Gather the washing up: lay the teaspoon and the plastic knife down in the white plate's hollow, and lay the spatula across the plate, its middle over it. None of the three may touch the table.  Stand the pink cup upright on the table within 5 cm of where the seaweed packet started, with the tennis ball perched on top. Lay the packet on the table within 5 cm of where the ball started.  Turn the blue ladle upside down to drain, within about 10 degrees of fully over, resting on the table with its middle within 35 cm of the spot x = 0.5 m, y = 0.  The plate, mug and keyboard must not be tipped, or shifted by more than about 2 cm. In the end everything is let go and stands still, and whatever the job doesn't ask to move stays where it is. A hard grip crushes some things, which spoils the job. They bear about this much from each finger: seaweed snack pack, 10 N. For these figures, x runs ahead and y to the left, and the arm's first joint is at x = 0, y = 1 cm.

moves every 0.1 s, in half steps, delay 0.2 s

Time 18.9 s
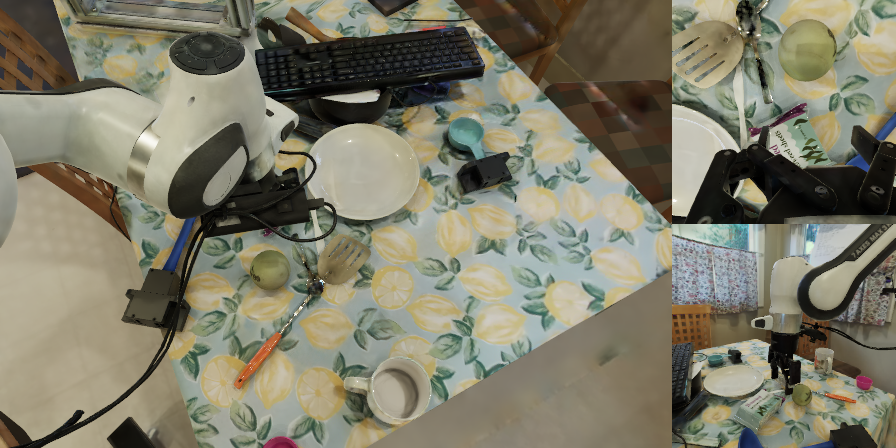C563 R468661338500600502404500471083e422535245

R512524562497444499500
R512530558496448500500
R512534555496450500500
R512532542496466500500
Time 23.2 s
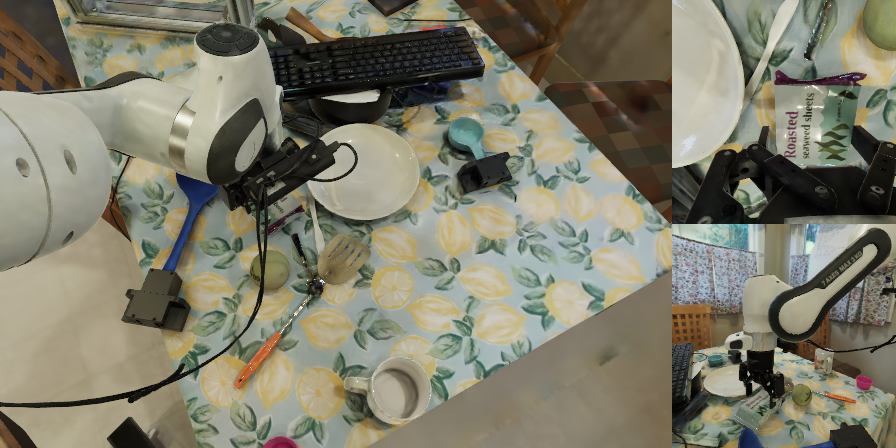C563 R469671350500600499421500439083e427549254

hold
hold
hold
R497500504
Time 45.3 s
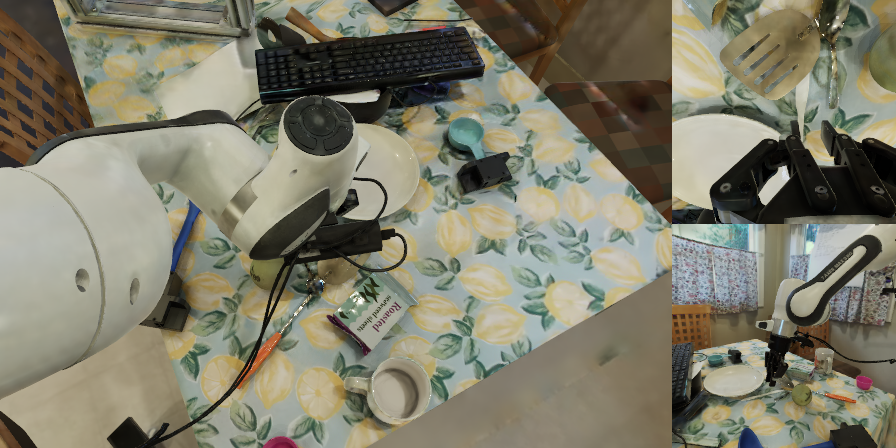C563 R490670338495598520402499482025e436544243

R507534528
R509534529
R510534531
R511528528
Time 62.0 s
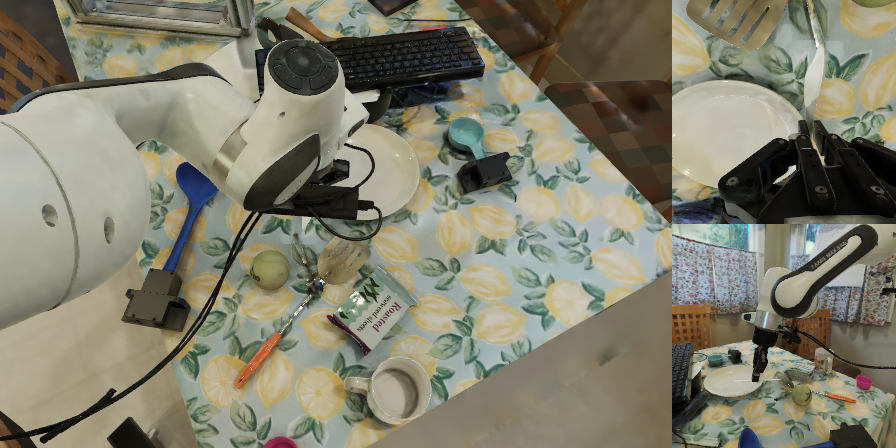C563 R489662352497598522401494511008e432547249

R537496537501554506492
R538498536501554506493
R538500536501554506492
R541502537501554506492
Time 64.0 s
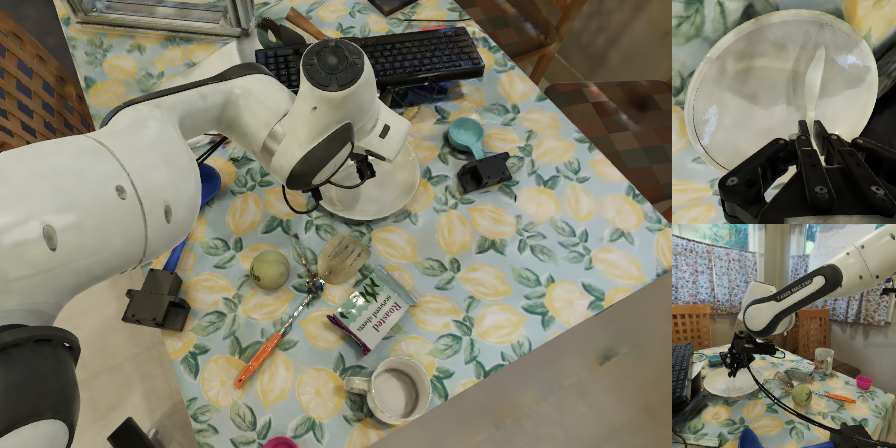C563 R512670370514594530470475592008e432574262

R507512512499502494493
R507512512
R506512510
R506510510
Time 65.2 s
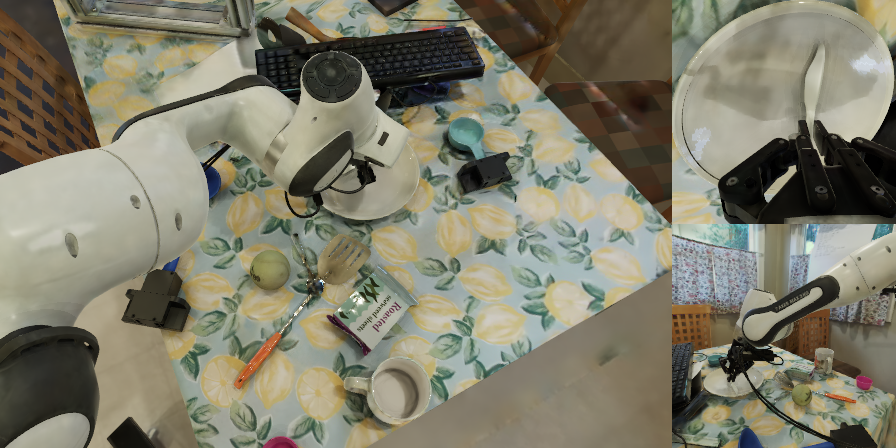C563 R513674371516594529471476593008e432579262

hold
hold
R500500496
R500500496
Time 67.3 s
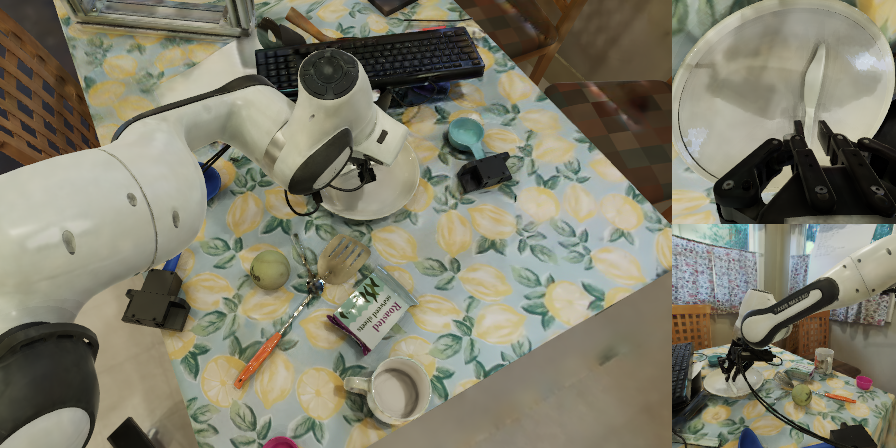C563 R513674372517594529471477593018e432580263

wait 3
R497470495
R495444491
R487442477497516502500
R478450464494530501500
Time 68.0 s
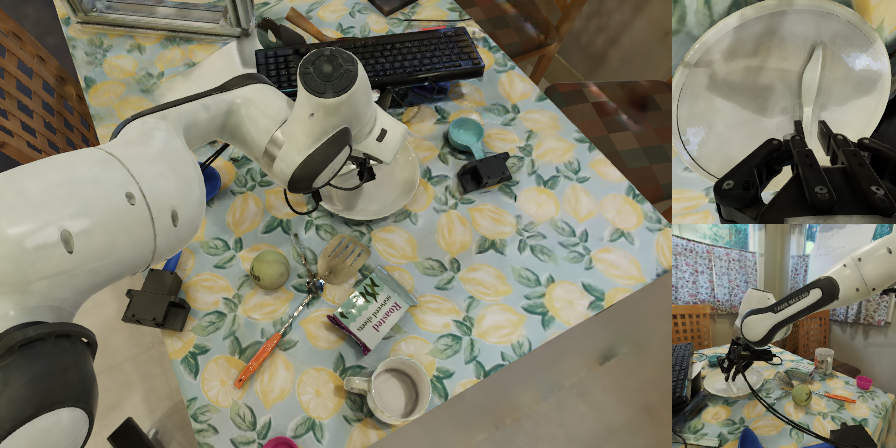C563 R513671372517594530472476593018e430576263

R469468449489544501500
R465482437487550501500
R464488431487552501512
R466488427488554500512
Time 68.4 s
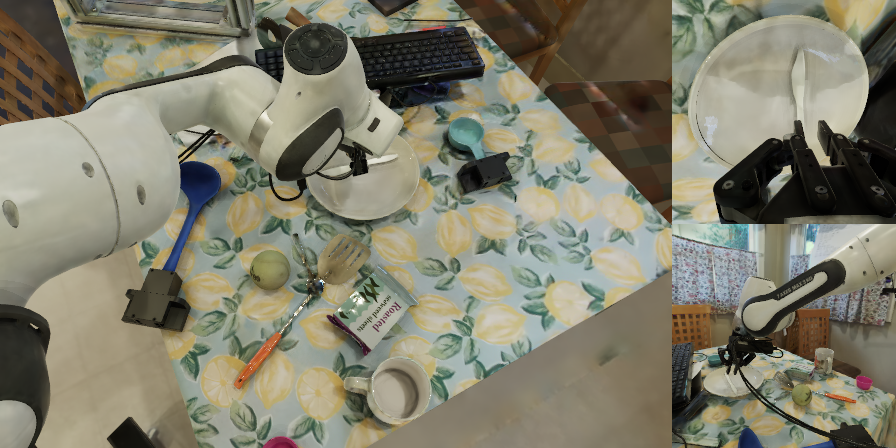C563 R509665369520595525488478597018e426568263

R468488426488554500509
R471486427489554501500
R470486430489552501500
R472486433490552503500
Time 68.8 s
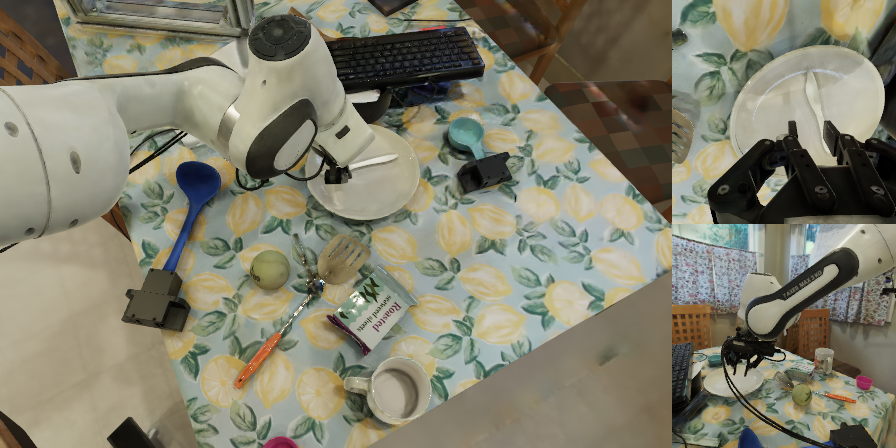C563 R504665360523596514514482597030e419561265

R473486435490552503500
R472488438490554503500
R472488438490554503500
R470488439492552502500
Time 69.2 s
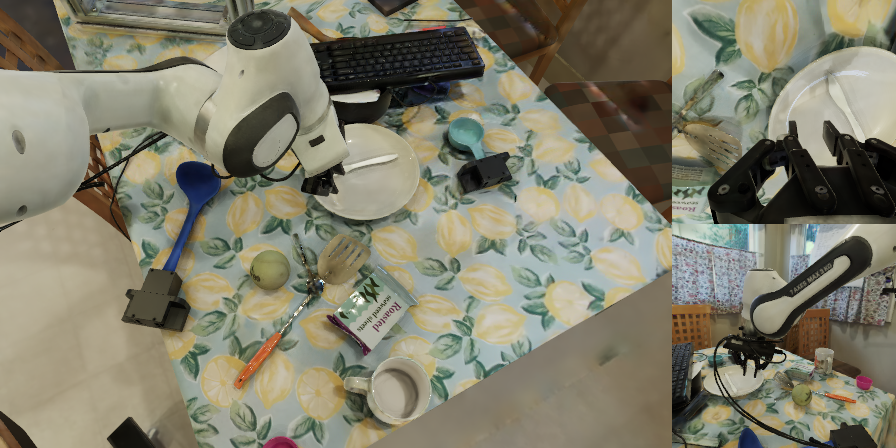C563 R498664351522598502543488590029e412555265

R469490441492552502500
R468490442493552504500
R469490444496552505500
R468492447496552505500
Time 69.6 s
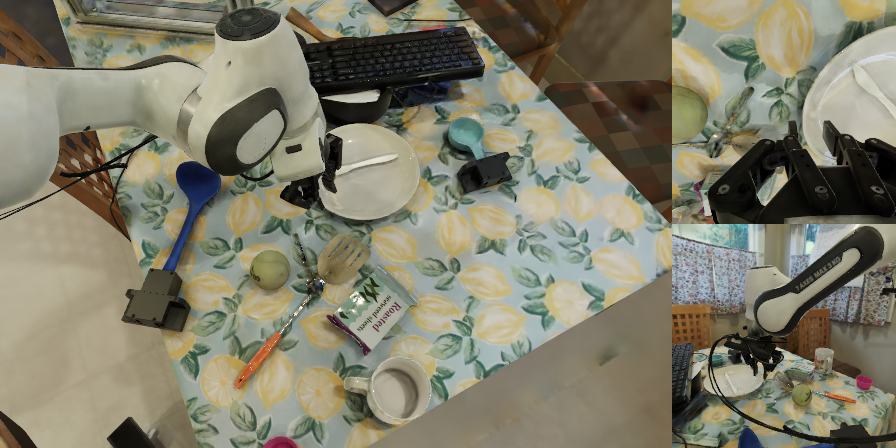C563 R494663343519598494562493578029e408552264

R470492450498550505500
R474492457498546505500
R478492464500538504500
R486492478499526503500
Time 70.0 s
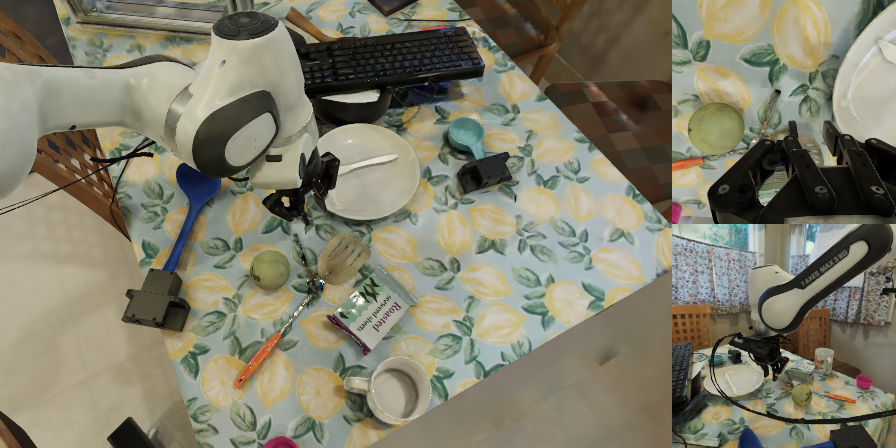C563 R489664335513598487581497559029e406549264

R488492484501522502500
R490492487500520500500
R490492487500520500500
R490492487500520500500
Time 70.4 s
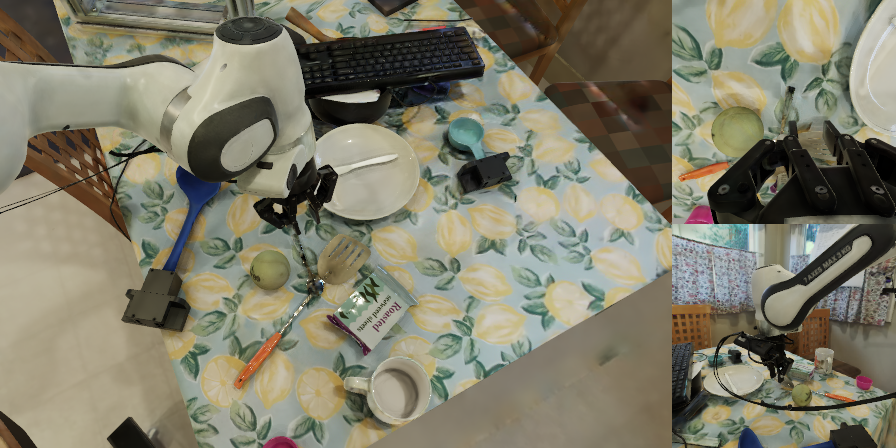C563 R487664332510598485586499550029e405548263

R490492487501520502500
R490490487501518502500
R495490491500514500500
R498490497502508499500
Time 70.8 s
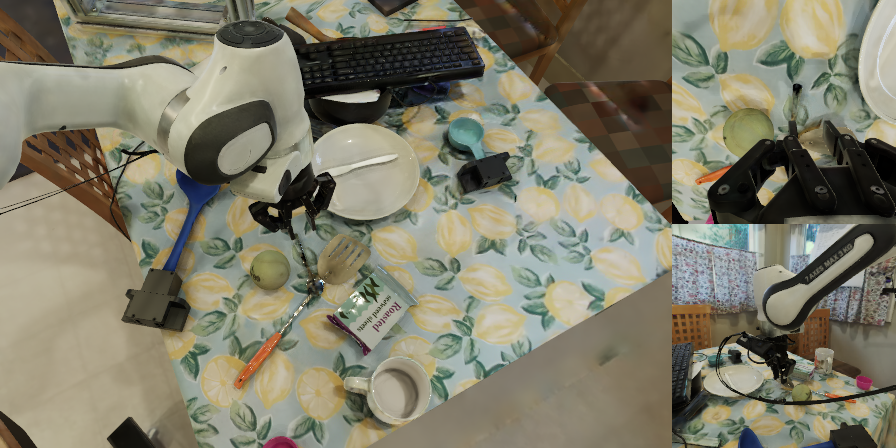C563 R485664329507598483591501542029e404547263

R501490502502506499500
R502490503
R504490503
R504490503
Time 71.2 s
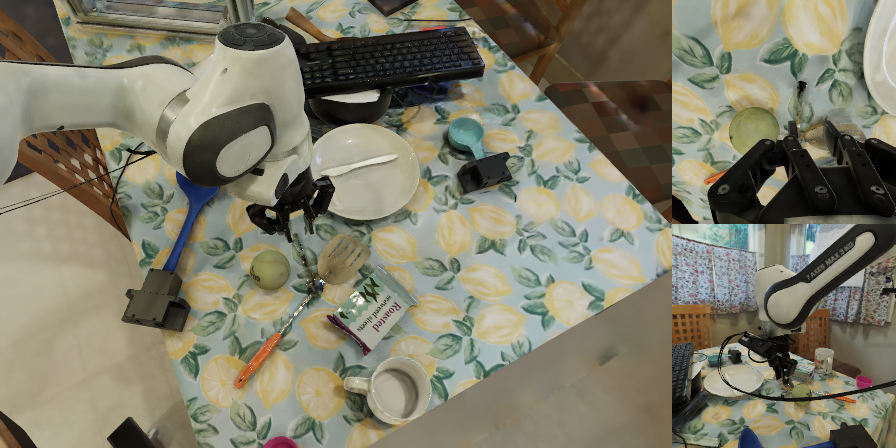C563 R484664329506598483592501540029e404547262

R502492503
R501496502
hold
hold
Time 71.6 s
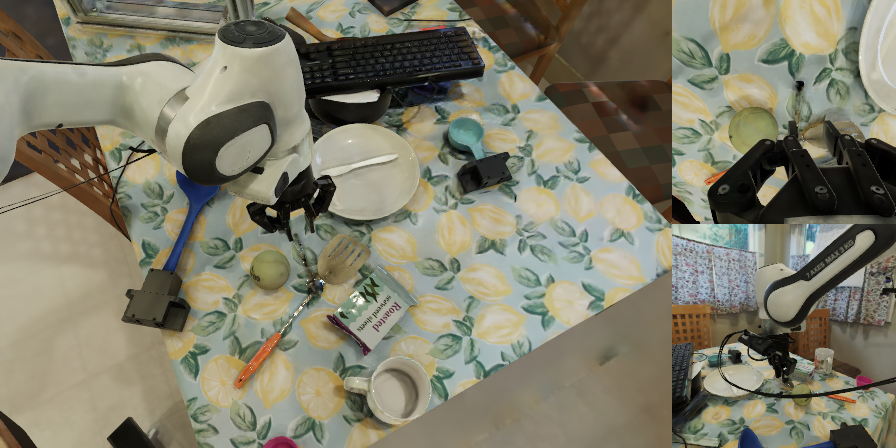C563 R485663329507598484592500539029e404547262

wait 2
R501506502
R499512503
R500518504
R500524504
R501528506
R503532510
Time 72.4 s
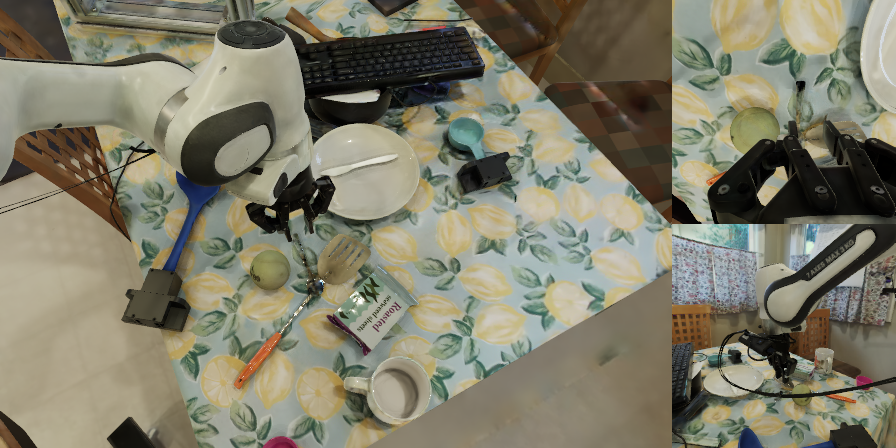C563 R484663328506598484592501538029e403547262

R504534511
R505536513
R506536515
R508536518
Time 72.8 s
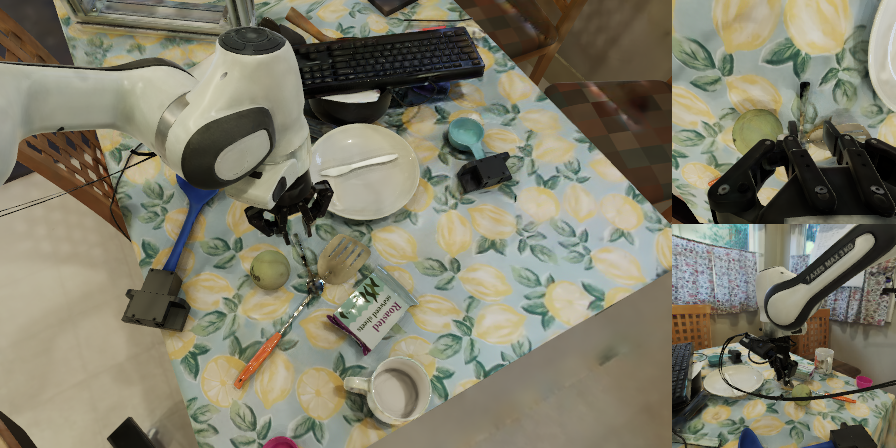C563 R483666328505598483592502538029e403548263

R511536519
R513536518
R513538518
R513538520
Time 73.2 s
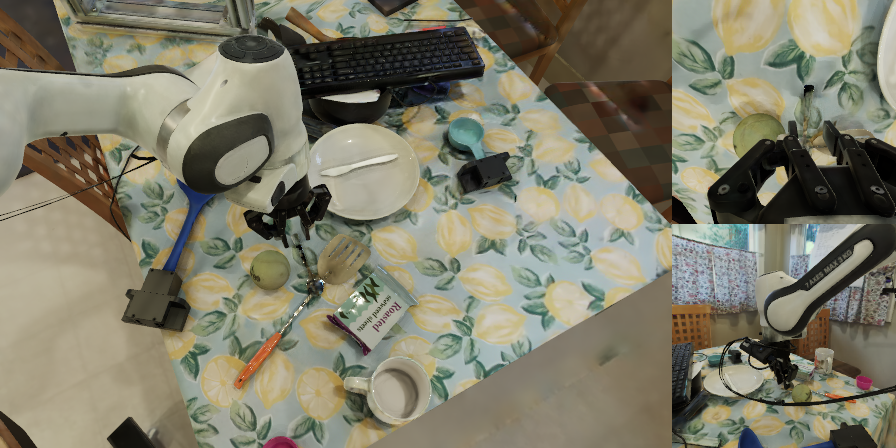C563 R482668328505598482592502538029e403549264

R513538520
R513538520
R514538522
R516538521
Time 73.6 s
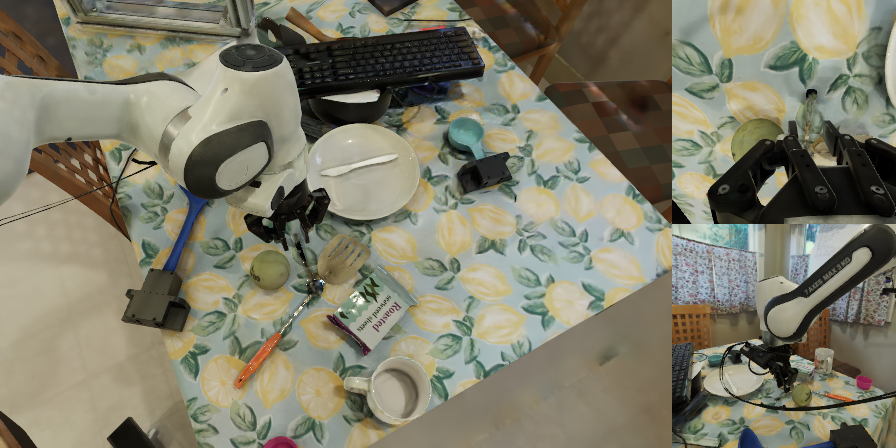C563 R482671328505598482592502538029e403550265

R516536521
R518534520
R519534521
R517534522
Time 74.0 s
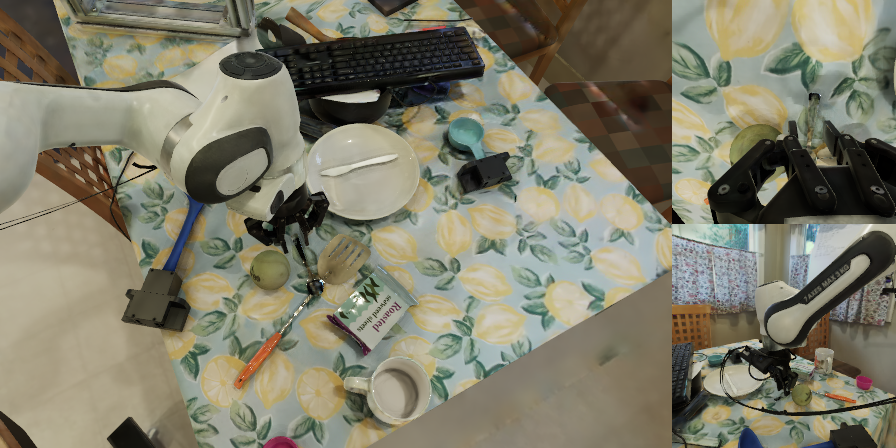C563 R482674328506598482592502538029e403552265

R517534522
R517534522
R516534521
R518534520
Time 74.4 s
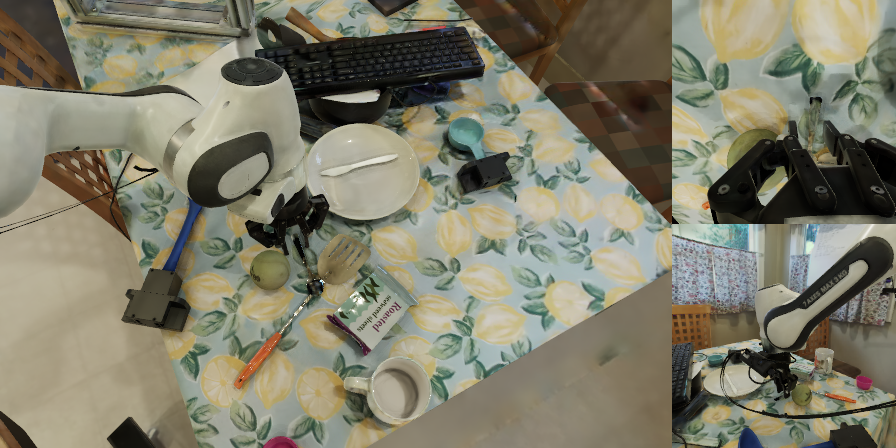C563 R482676328506598482592502538029e404553266

R518534520
R519534521
R517536522
R517536522
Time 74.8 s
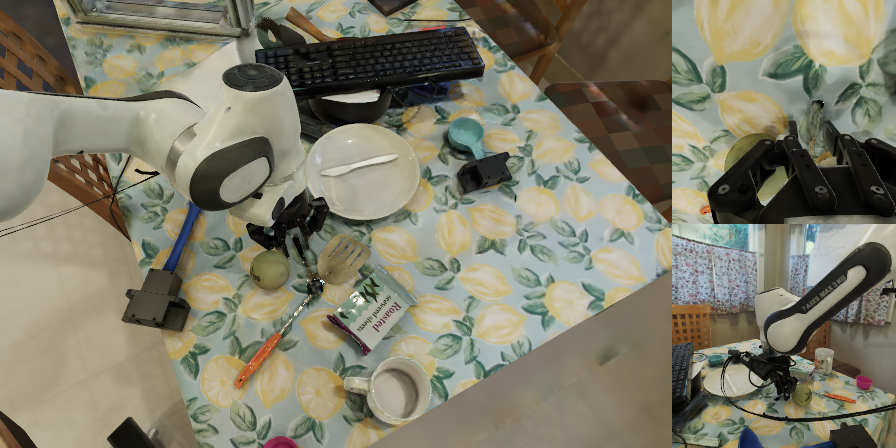C563 R482678328506598482592502538029e404554266

R516536521
R518538520
R500500500500500500500
hold
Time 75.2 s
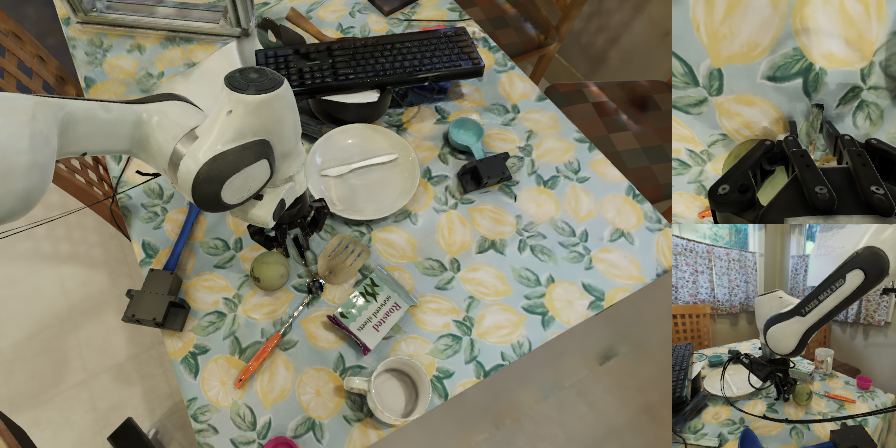C563 R482679328506598482592502538029e404555267

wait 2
R500500500500500500471
R500500500500500500471
R500500500500498500474
R500502500500498500484
R500502500500498500490
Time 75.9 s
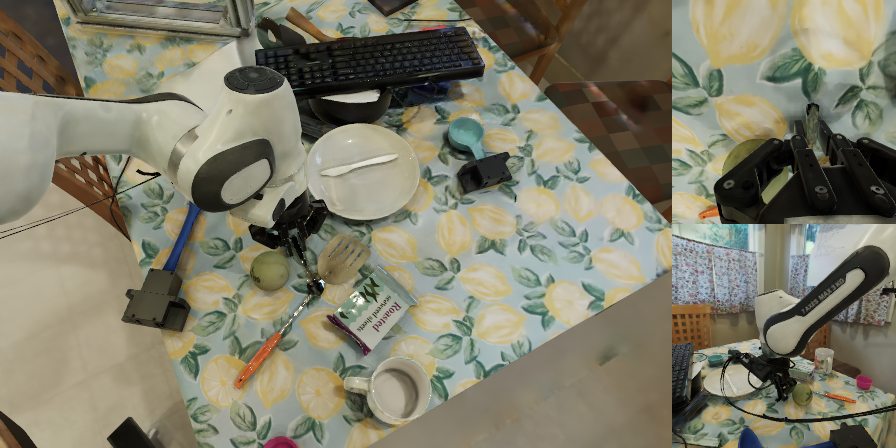C563 R482679328506598482593501538010e404555267

R502502499500500500490
R502502499500500500490
hold
hold
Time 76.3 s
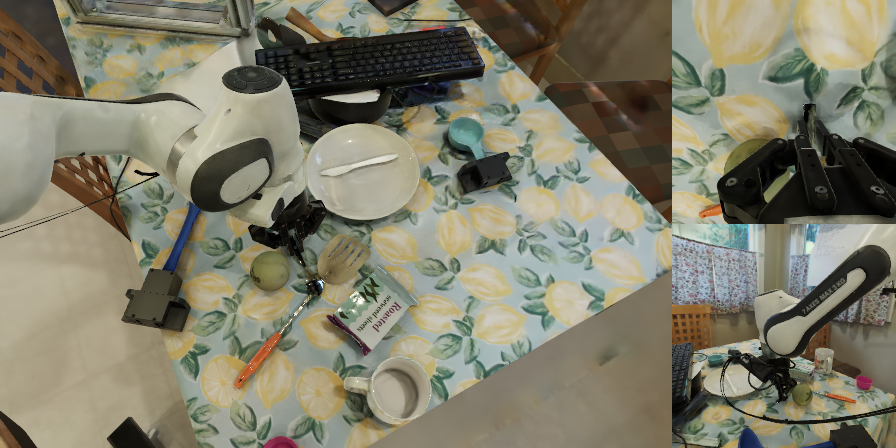C563 R482679328506598482592502538010e404554266

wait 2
R503490501
R503478501
R503456501
R501436502
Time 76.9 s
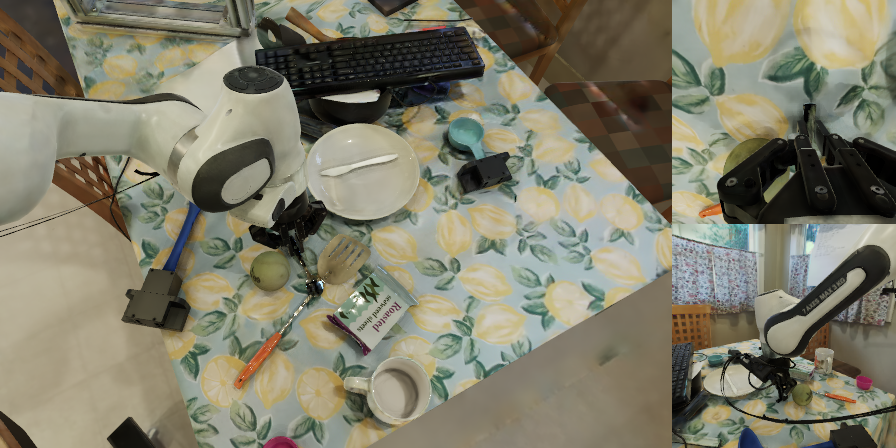C563 R482679328506598482592502539010e405553266

R499424498
R497418495
R495438491
R492462491
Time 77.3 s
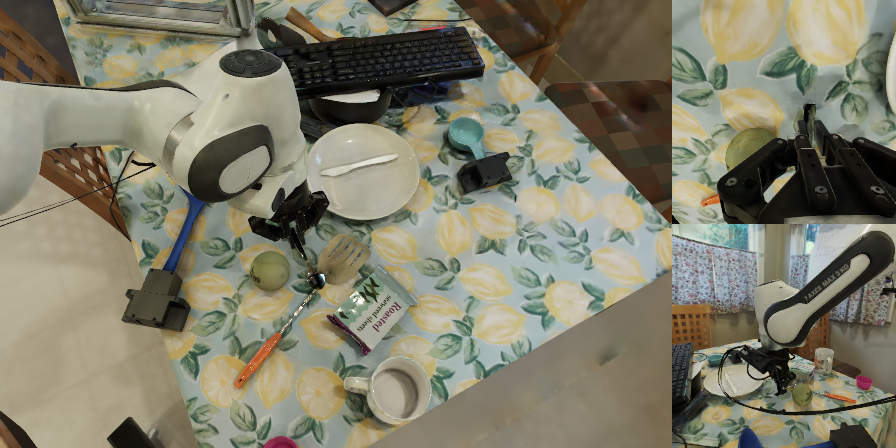C563 R483669329506598483592501539010e405549264

R492482491
R492494491
R493496492
R495496496
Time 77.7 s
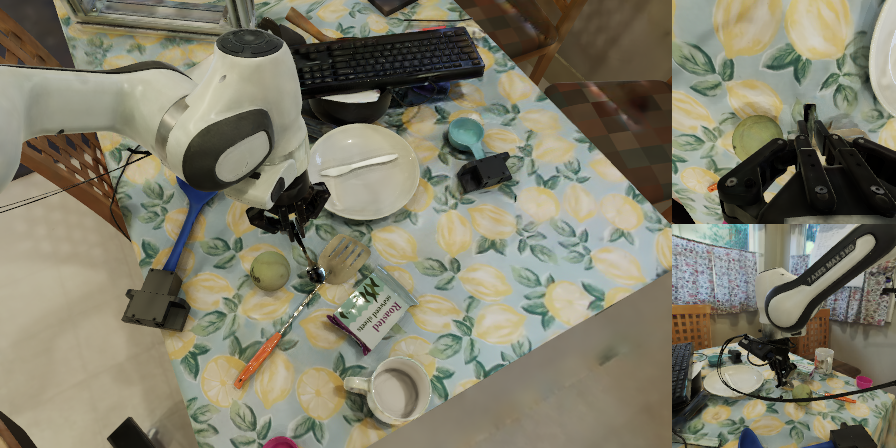C563 R483666329505598484592502538010e404547262

R497496499
hold
hold
R504502500
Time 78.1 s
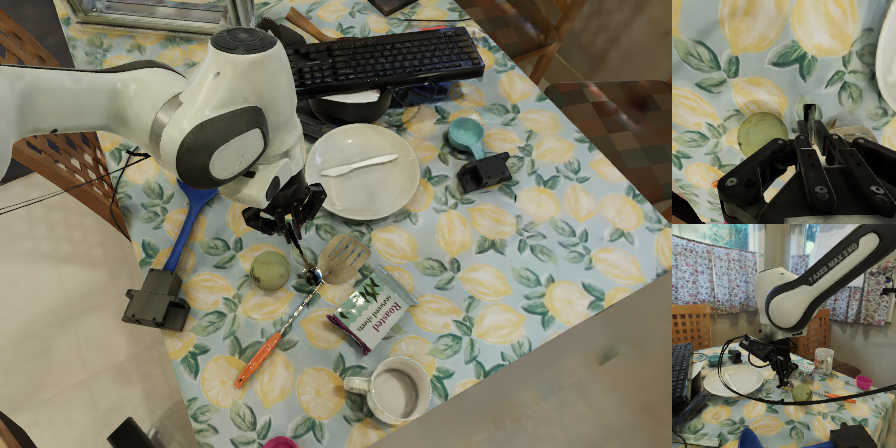C563 R481665328506598482592502539010e403547263

R504502503
R502504503
R502504503
R502504503
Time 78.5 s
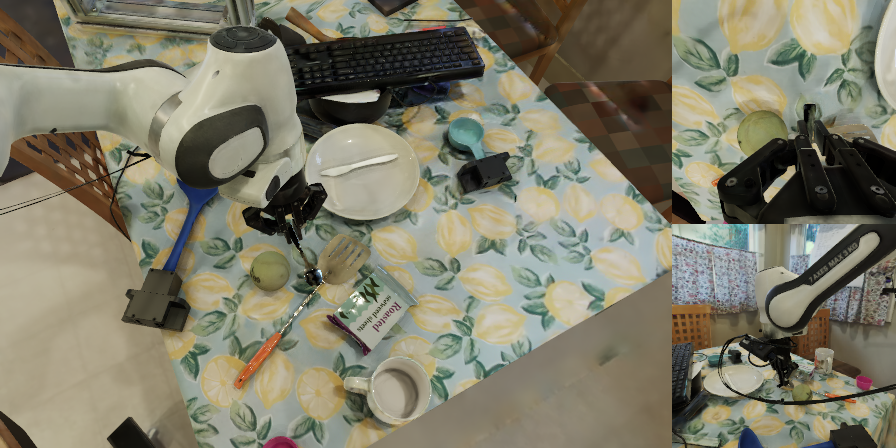C563 R482665327506598481592502538010e403547263

R502504503
R500502504
R500502504
R500500504
R501500506
R502500503
R502500503
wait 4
R510494510501484502490
R520488519503468501490
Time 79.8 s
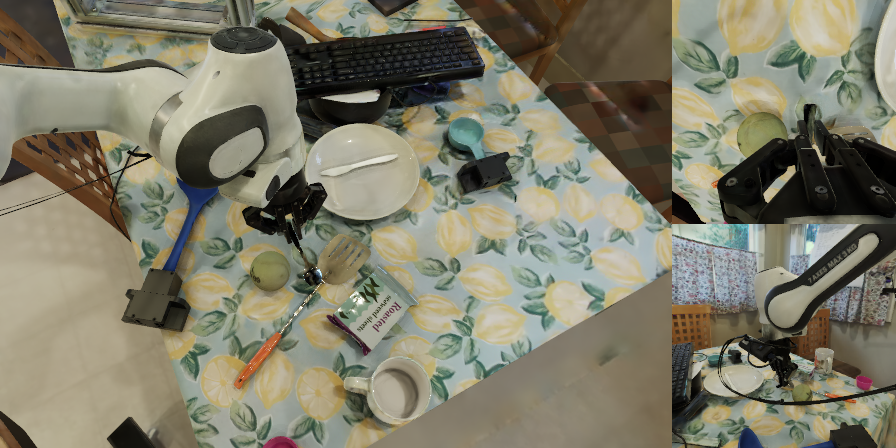C563 R482665328506598482592501538010e403547263

R526484527503456501490
R529484532502450499490
R531486535503446496490
R533488534503444496490
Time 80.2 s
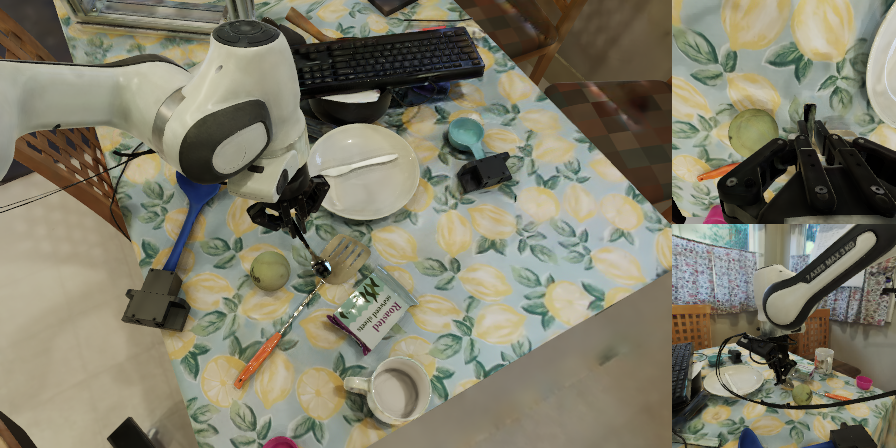C563 R484663331507598484585502553010e404547263

R533490534503442496490
R533492534501442497490
R534494536501442497490
R535496538501442497490
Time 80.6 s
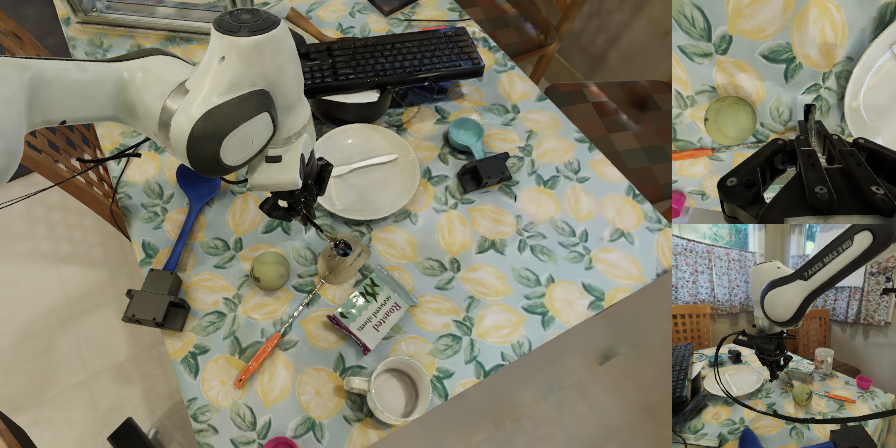C563 R489661336512599488565501576010e407548262

R536498539501442497490
R536500539501442497490
R535502538500442496490
R533504539500442496490
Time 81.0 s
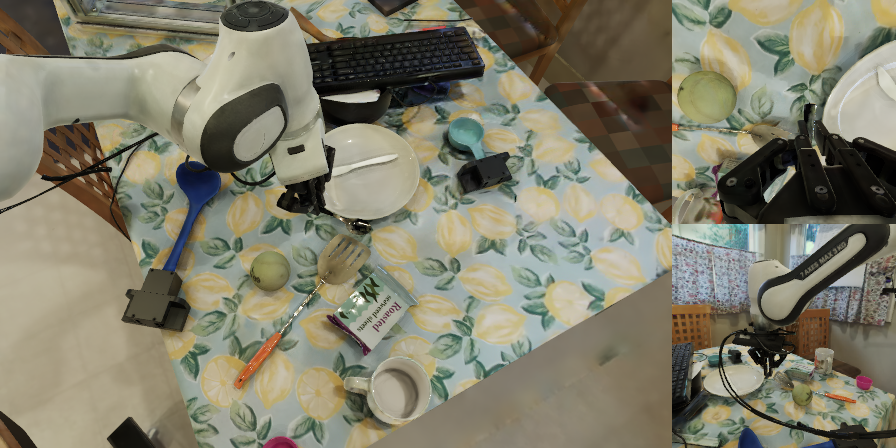C563 R493660341514599493542501591010e411550262

R534508540500442496490
R533510543500442496490
R536512544502442495490
R536516544502442495490
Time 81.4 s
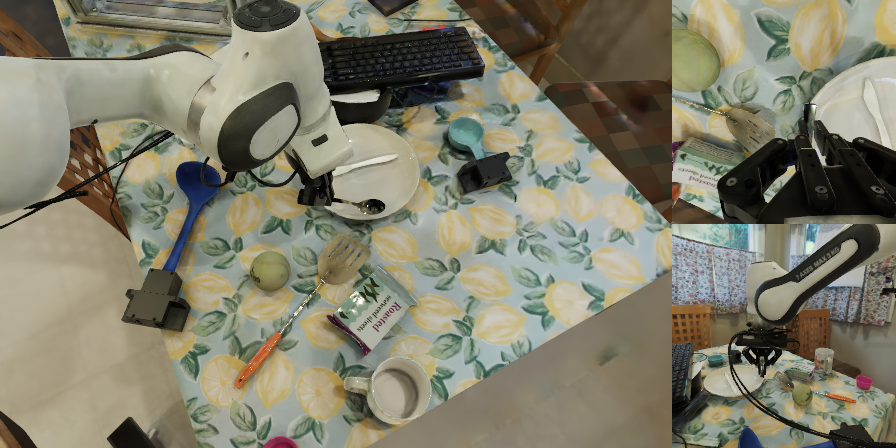C563 R497661346515599497516501599010e415553262

R535518542503442496490
R531520540500442496490
R528530537500452496490
R524536535502462495490
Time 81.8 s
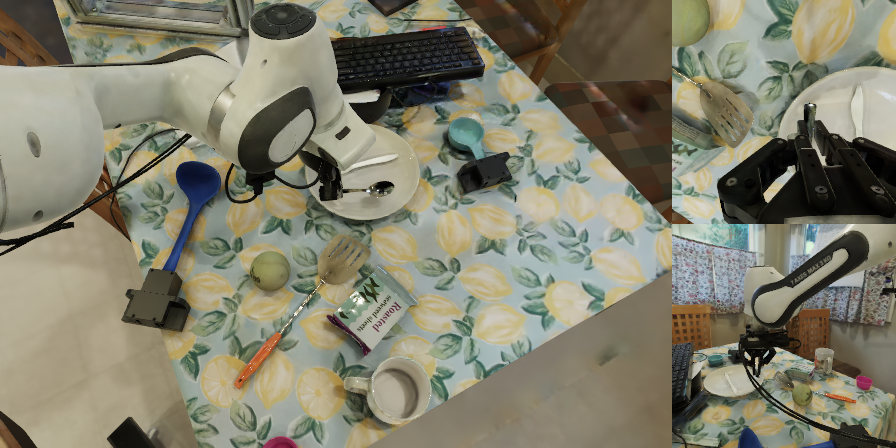C563 R502664350515599501490500599010e420557262

R518534531502474495490
R514534524502482495490
R509530520502488495490
R505524518502492495490
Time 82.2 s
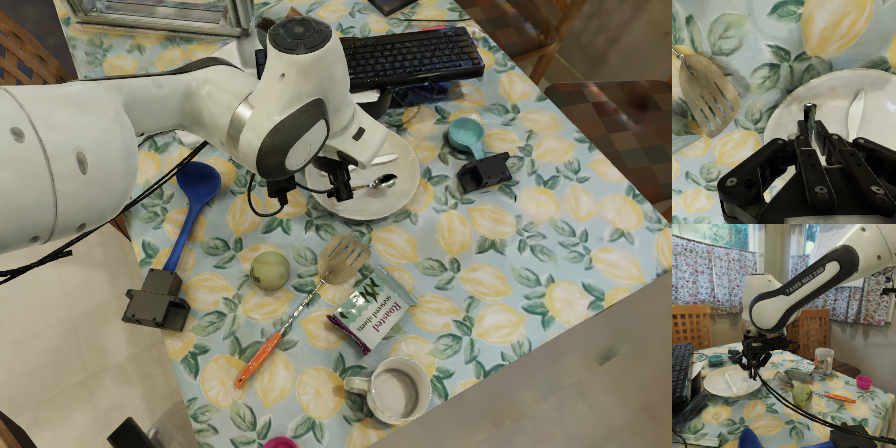C563 R504669352515599503479500598010e423561263

R504520516502492495490
R504514516502494495490
R505512513502494495490
R505514513502494495490
